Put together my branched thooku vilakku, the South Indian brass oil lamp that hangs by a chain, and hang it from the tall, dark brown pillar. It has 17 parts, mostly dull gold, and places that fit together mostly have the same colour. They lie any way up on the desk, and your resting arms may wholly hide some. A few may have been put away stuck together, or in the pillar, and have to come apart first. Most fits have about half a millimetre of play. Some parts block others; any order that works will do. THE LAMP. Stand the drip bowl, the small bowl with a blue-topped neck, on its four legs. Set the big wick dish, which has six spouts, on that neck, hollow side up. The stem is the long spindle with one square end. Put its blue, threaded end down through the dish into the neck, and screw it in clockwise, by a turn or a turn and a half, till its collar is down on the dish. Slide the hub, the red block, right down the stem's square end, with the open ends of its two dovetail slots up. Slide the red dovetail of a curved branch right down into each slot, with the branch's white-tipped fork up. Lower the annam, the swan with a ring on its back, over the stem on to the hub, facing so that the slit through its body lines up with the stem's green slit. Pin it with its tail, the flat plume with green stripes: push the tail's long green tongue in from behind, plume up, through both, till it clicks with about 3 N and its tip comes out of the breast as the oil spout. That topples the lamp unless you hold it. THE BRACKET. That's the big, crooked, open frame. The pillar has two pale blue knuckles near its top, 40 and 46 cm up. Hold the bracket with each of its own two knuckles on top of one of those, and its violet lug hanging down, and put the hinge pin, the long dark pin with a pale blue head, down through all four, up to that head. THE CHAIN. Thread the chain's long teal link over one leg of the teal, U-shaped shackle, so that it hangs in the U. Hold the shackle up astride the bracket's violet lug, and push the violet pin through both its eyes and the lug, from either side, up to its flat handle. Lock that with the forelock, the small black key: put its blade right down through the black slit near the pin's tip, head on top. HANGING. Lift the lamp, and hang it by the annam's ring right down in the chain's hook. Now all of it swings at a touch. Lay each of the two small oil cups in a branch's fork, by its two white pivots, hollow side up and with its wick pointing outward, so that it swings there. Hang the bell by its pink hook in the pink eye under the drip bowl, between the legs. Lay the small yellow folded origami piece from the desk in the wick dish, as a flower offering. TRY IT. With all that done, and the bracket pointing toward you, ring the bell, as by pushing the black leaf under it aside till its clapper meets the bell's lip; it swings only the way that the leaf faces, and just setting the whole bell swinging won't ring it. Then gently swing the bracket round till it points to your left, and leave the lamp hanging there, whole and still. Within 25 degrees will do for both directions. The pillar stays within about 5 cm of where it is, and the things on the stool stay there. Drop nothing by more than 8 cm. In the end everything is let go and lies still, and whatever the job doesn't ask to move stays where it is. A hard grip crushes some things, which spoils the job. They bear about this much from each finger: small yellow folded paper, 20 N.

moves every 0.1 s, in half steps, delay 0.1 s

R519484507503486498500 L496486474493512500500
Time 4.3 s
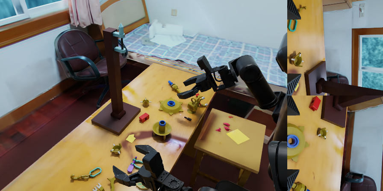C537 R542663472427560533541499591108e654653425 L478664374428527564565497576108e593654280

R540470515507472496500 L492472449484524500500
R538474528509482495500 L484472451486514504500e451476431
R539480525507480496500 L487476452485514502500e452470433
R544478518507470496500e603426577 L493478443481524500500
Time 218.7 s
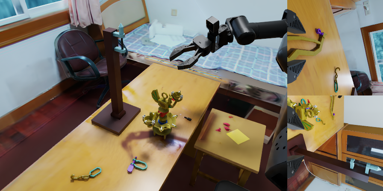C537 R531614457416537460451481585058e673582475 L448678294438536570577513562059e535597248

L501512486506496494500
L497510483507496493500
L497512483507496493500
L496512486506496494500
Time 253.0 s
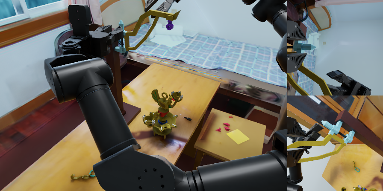C537 R503554440434544440575547452026e624557474 L475566432526508596596500473028e505594308

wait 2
R510508496490506495500 L502526485495500503500
R520518495480512486500 L505552469490500506500
R519520500484512486500 L502552473489500505500
R516522500484512486500 L506554475487500506506
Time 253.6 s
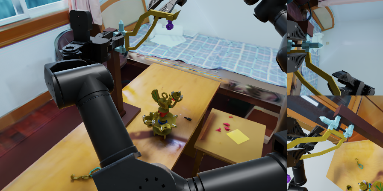C537 R507557439433543439574535442026e627558475 L476573427526514595596502473029e506596303

R518522496479512485500 L507562470486500508506
R517518497483510487500 L504554472487500506500
R518522498483510484500 L506554475487500506500
R520524495480512482500 L507560470488500507500
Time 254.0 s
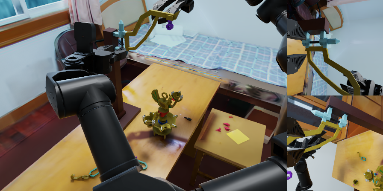C537 R510560438433542439573520434026e630559476 L477582422526523594596504473033e506597297

R515522498483512487500 L505554474489500505500
R515522498483512487500 L505556474487500506505
R518526496478512483500 L506562468486500508505
R515522498484510486500 L504554472490498506500
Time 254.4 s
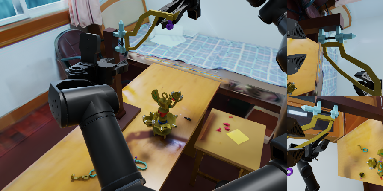C537 R514564437432540438568502426026e633561477 L478594415524532592596506473036e508599291

R515524498484510486500 L508554474489500505500
R519524493478512483500 L507560470485500507500e510514475
R515524498483510487500 L503552475487500506500e509514480
R514524496484510486505 L505548474490500506506
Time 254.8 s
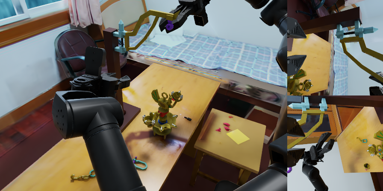C537 R517568436431539439562487422026e636563478 L480605410523540589596507472038e510600285

R517528494480512482505 L505558466488498507506
R514522496482510485500 L504552472489498505500
R512524497482510485500 L507554473489500505500
R516528492478512483500 L506560468488500507500
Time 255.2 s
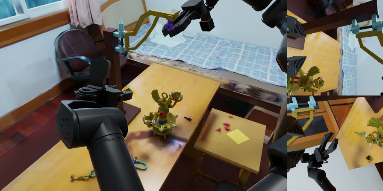C537 R520572434431537438553469421030e638565479 L481614404520547586595510472043e512601280

R514528496483510484500 L504554472488500507500
R514530496483508484500 L505554474487500506505
R515530493478510483500 L506560468487500506505
R512532497483510484500 L506552471489500505500
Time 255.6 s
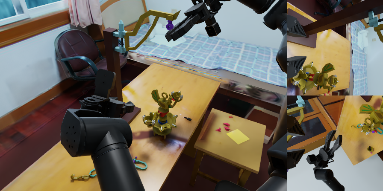C537 R523576432430536438544452424030e641568480 L482625398518556581595512471046e514601275

R513532494483510484500 L506554471490500506500
R515530491478512483500 L505560469486500508500
R513530494482510485500 L504554472487498506500
R512532493483508484500 L507550473489498505506
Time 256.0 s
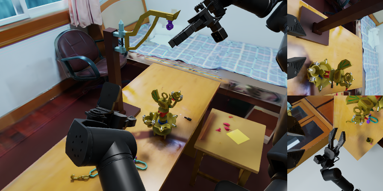C537 R526580431429535438533439428030e645571480 L483636392515563576594513470047e516601271

R513532490479510480500 L505562466487500506506
R510530494481508484500 L506554471489500505500e511510487
R512532493482508485500 L506552471490500506500
R513534490478512483500 L505556466488500507500
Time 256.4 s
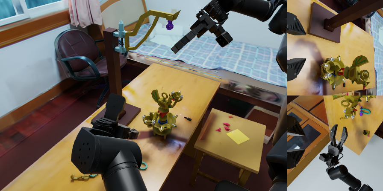C537 R528584428429533438521426436030e649573480 L484646386512569571594515469052e518602268

R512532493483508484500 L504550472489500505500
R514532492482508483500 L507552473489500505505
R513532487477510481500 L505560466486500508505
R513532490482508485500 L508552471487500506500
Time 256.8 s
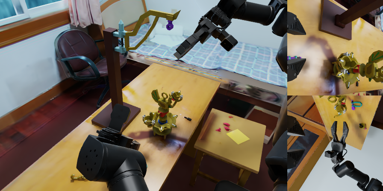C537 R531589426428532438507415448030e654576480 L485658379508576564593517468056e520602265

R512532488483508484505 L509550473489500505500
R512530488481508484505 L505552469490498506500
R512532488482506485500 L507552470489498505500
R507522496489504490500 L504530484492500502500
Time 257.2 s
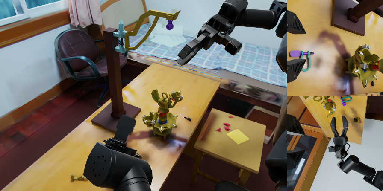C537 R532593424428531438497409459035e657578480 L486667374505580559593518467056e521601263

R506518494492504491500 L502524487495500503506
R504516495490504492500 L501526486495500503506
R506520494490504492500 L504528484494500501500
R504516495493504493500 L502522487
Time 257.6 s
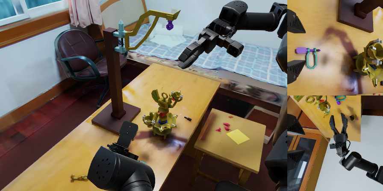C537 R533595423428530438492407465035e659579479 L486671372504583556592518466061e522602262

R504514495494502494500 L501518490497500502500
R505512497494502494500 L501518490495500503500
R503514498494502494500 L501516490
R503514498495502496500 L501516490
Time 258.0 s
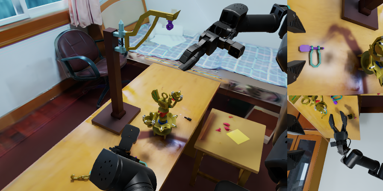C537 R534597422428530438488406469035e660580479 L487674370503584555592519466062e522602262

R502512496495502496500 L498516489497500502500
R503508498 L498510492
R502508499 L498504497
R502508499
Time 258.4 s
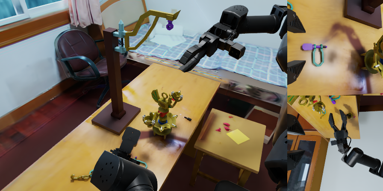C537 R534597422427529438487405470035e660580479 L487676369503584554592519466062e522602262

R502508499
R500506500
R501504502
hold
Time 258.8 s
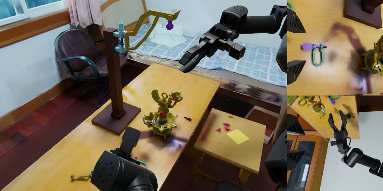C537 R534598422428530438487405470035e660580479 L487676369503585553592519465062e522602262

hold
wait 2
L499518510497500495477
L498532520494500487477
L500524516496500490482
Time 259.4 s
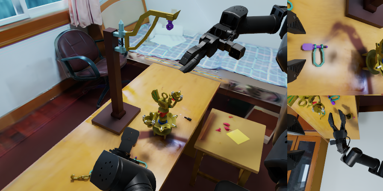C537 R534598422428530438486405470035e660580479 L487679371507585551593514465046e521604264

L496520512497498495489
L498522513497500495494
L502522515
L500518512498500497500
